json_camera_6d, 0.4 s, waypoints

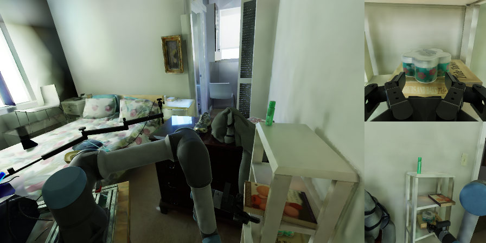R 331 406 736, 92 19 -34, -39 38 -84, 65. Camera 562, -9 -92 -37
{"arm": {"position": [0.331, 0.406, 0.736], "rotation": [0.034, -0.905, -0.425, -0.386, 0.380, -0.841], "gripper": 0.065}}

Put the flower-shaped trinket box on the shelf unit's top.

{"arm": {"position": [0.368, 0.419, 0.722], "rotation": [-0.013, -0.914, -0.406, -0.386, 0.379, -0.841], "gripper": 0.064}}
